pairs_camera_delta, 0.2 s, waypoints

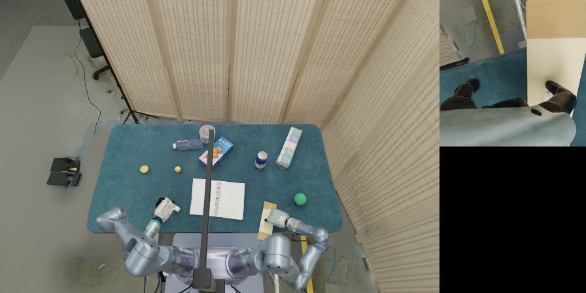R 305 414 1334, 28 56 78, -90 -13 41, 88, tips -9 82 129, -23 157 130, -26 79 87, -42 74 79, -59 69 77. L -296 311 1329, -35 2 94, 80 -52 31, 41, tips 3 87 123, 21 125 145, 30 69 105, 44 68 91, 58 62 77. Camera 1384, 0 -51 -86

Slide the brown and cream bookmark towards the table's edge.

R: position x=-10 y=+8 z=-19 rotation rx=+0.4 ry=-4.7 rz=+1.1 grip=+5 thumb thumb_x=+0 thumb_y=+0 thumb_z=+0 index index_x=+0 index_y=+0 index_z=+0 | L: position x=+0 y=+0 z=+0 grip=+6 middle middle_x=+0 middle_y=+0 middle_z=+0
